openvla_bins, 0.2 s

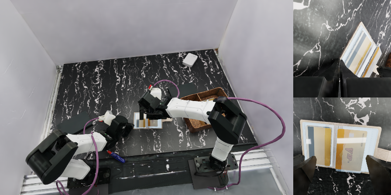R 23 97 923, -16 3 99, 99 -2 16, 87. L -84 152 943, 20 -25 95, 52 -80 -32, 0. Camera 891, -2 -54 -84

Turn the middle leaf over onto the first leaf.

128 130 131 129 129 127 247 128 128 128 128 128 128 0
